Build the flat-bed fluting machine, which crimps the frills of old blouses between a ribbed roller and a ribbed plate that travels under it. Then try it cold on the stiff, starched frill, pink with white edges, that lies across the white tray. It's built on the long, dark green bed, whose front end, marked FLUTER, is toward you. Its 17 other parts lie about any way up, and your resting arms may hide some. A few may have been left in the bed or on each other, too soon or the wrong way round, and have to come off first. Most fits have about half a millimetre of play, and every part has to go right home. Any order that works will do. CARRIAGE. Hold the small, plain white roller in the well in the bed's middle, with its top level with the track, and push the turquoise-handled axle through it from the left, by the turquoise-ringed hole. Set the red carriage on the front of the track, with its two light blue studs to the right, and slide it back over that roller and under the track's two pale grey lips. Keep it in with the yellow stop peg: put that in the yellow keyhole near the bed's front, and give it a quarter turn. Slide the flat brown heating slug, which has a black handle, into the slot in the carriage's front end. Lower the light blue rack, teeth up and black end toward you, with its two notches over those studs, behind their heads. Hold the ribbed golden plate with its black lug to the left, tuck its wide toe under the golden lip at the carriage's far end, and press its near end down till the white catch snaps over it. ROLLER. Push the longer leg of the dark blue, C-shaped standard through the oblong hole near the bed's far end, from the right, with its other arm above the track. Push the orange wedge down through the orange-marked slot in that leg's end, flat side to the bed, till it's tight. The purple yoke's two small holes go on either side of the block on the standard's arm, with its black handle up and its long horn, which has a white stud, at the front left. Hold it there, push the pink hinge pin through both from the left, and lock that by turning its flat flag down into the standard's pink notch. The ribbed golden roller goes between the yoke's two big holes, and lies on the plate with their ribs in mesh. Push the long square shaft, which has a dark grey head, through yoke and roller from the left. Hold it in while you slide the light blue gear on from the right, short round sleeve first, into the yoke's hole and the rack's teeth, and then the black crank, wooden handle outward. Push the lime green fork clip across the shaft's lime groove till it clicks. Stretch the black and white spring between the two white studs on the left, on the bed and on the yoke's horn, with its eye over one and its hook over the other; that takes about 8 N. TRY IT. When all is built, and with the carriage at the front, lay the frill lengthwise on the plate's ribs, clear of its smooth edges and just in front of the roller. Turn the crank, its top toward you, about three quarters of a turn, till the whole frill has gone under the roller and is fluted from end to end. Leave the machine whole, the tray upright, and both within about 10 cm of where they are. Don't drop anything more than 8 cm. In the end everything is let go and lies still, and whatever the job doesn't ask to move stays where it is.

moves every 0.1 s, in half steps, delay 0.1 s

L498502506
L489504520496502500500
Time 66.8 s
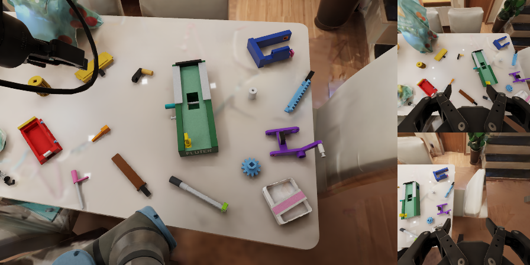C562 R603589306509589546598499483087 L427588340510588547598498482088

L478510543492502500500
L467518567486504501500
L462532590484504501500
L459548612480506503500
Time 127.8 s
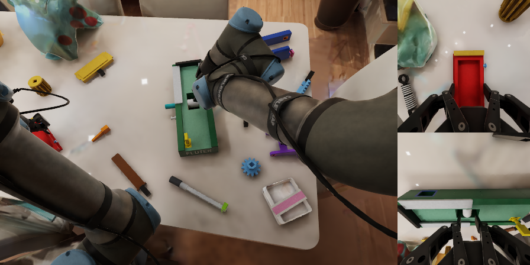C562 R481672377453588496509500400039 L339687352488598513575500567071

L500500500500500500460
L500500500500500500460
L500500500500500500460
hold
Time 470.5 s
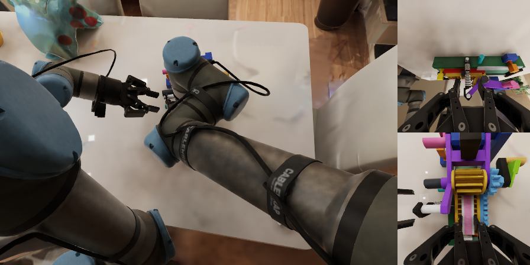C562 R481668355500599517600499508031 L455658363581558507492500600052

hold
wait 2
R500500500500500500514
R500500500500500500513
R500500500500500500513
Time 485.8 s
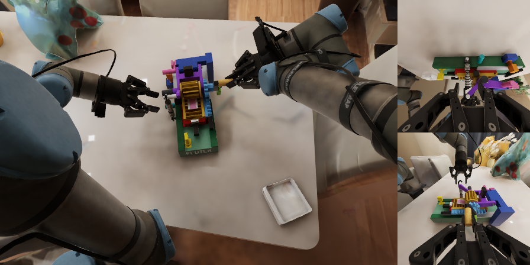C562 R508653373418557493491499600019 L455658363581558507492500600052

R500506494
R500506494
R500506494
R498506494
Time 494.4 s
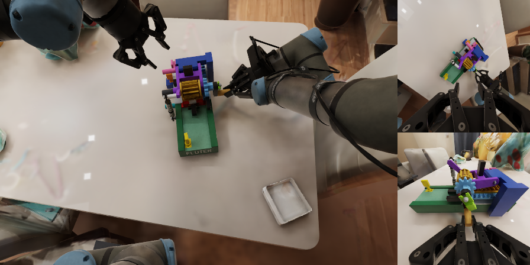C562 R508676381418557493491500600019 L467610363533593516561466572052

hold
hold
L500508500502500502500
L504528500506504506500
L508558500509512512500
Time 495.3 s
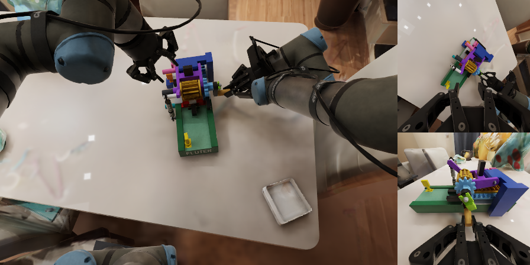C562 R508676381418557493491500600019 L470623362525595520570468563052

L521608473521524525500
L517596469521522523500
L516578467519518521500
L511560470515514515500
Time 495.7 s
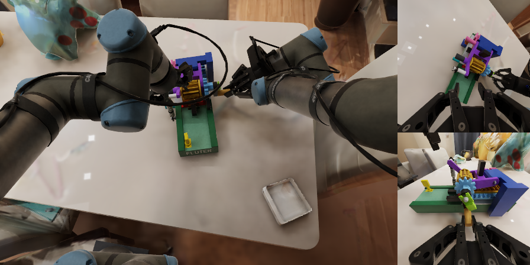C562 R508676381418557493491500600019 L473644357513594531584473547052

L507536480510508510500
L502516492504504504500
L500504498
hold
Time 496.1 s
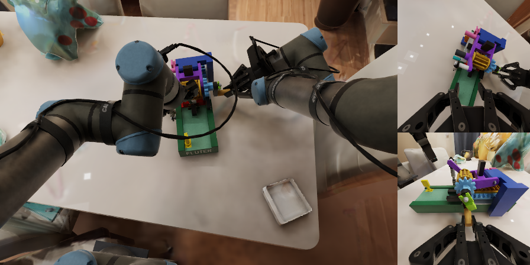C562 R508676381418557493491500600019 L475650354509593536588475541052

hold
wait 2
L502504504502502502500
L503514512504506506500
L507530522509512512500
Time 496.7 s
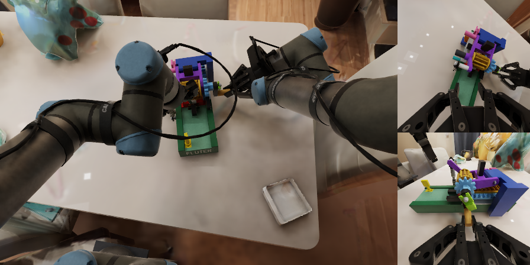C562 R508676381418557493491500600019 L475650354509593537588475540052

L511544529513516517500
L515554531519520523500
L517558531521524525500
L519560527521524527500
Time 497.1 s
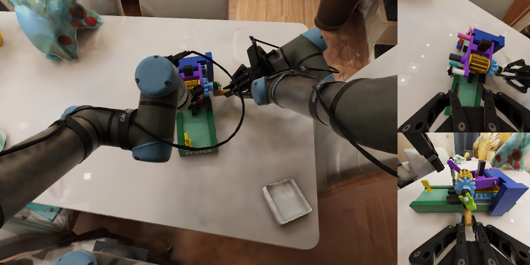C562 R508676381418557493491500600019 L476658359503590544594482529052

L519554521521524525500
L519548513519520525500
L516540505517518521500
L512532501513512517500
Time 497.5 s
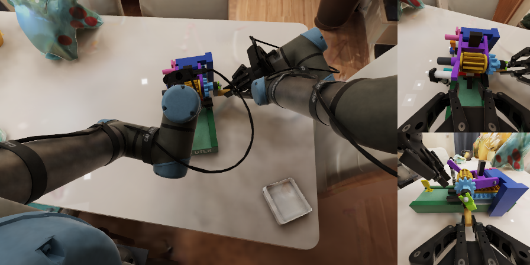C562 R508676381418557493491500600019 L480667363497583556599495514052

L508520498510508510500
L504508500504504504500
hold
hold
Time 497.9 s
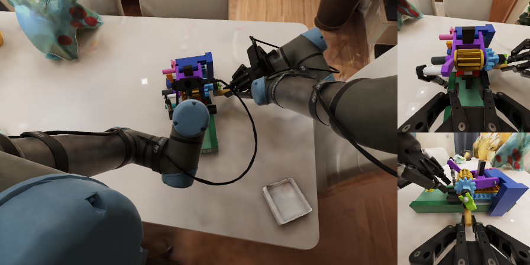C562 R508676381418557493491500600019 L481670363495580560600500509052

hold
hold
L500506502500500500471
L500512506500500500471
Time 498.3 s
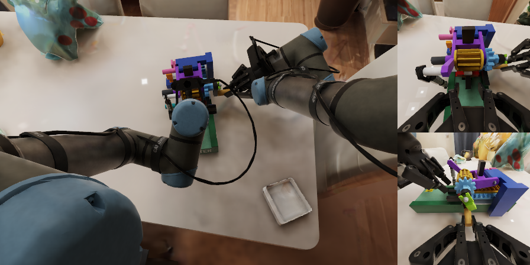C562 R508676381418557493491500600019 L481670363495580560600500509051

L500514508500500500472
L500514508500500500487
L500512508
L500512508
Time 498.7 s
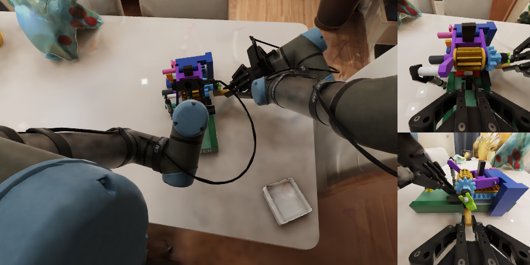C562 R508676381418557493491500600019 L481673364495580560600500509023

L500510508
L500508508
L500508508
L500506508
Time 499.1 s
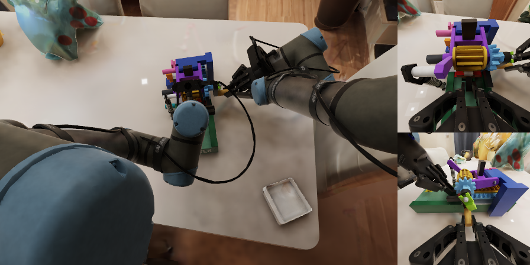C562 R508676381418557493491500600019 L481675365495580560600500509023

L502506508
L502504508
L500504506
L500502506
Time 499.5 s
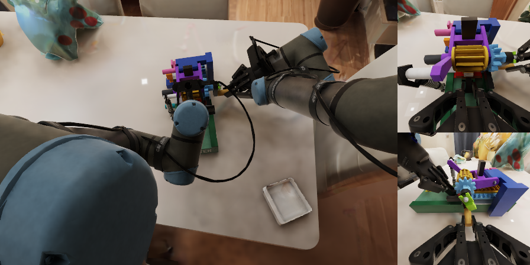C562 R508676381418557493491500600019 L481676366495580560600500509023

L500502506
L500502506
L500500506
L500500506
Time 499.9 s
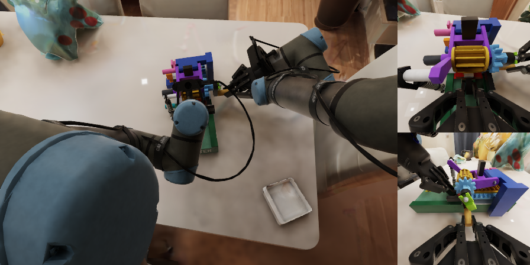C562 R508676381418557493491500600019 L480676367495580560600500509023

L502500508
L500500508
L500500506
L500500506
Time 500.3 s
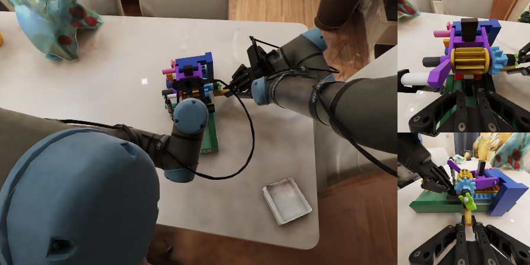C562 R508676381418557493491500600019 L480676368495580560600500509023

L500500506
L500500508
L500502506
L502500504
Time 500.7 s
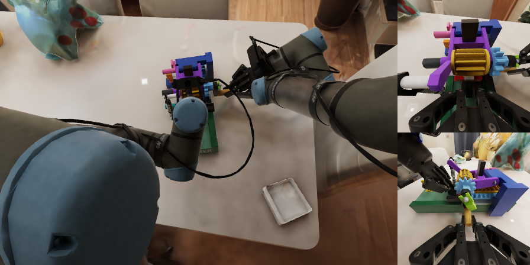C562 R508676381418557493491500600019 L480676368495580560600500509023

hold
hold
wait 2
R500500500500500500523
R500500500500500500523
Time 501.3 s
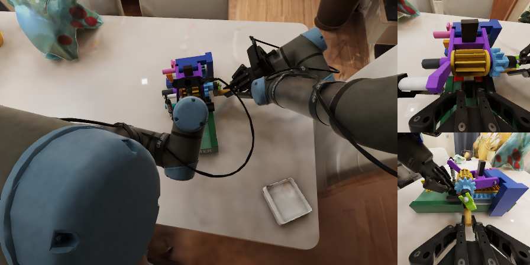C562 R508676381418557493491500600019 L480676369495580560600500509023

R500500500500500500523
R500500500500500500513
R506490500 L500492494
R512478501 L501482486
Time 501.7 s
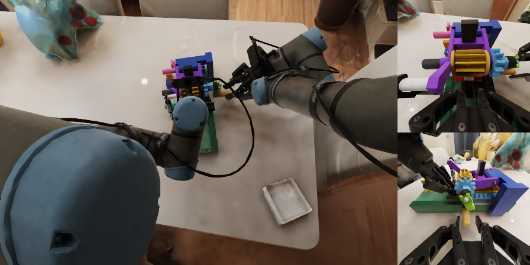C562 R508676381418557493491500600042 L481676369495580560600500509023

R514472501 L501478484
R514468503 L501478482
R514468503 L501480482
R514468503 L501478482
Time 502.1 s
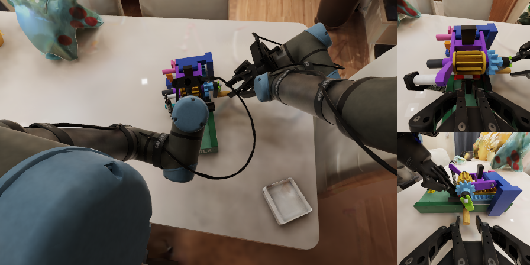C562 R510672381418557493491500600042 L481672366495580560600500508023

R514468501 L499480482
R514468501 L501478482
R516468503 L501478482
R510478502 L501486488
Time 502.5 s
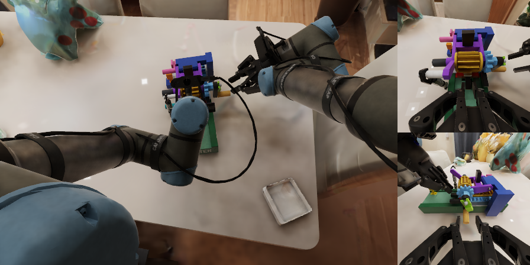C562 R512667382418557493491500600042 L481668363495580560600500508023

R504488500 L498496494
R500494500
R500496500
hold
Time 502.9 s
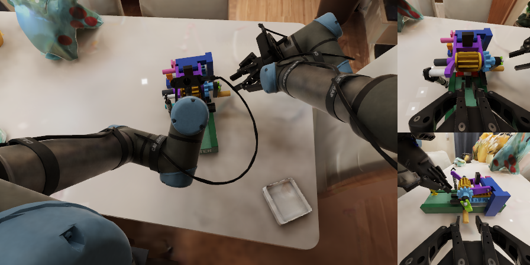C562 R513665382418557493491500600042 L481667362495580560600500508023

hold
hold
hold
hold
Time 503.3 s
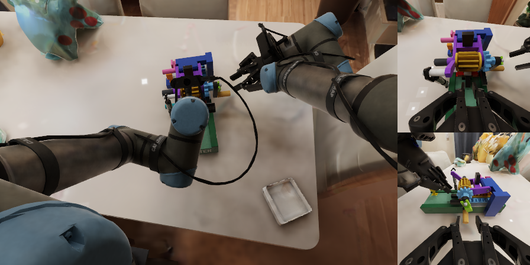C562 R513665382418557493491500600042 L481667362495580560600500509023

hold
hold
hold
hold
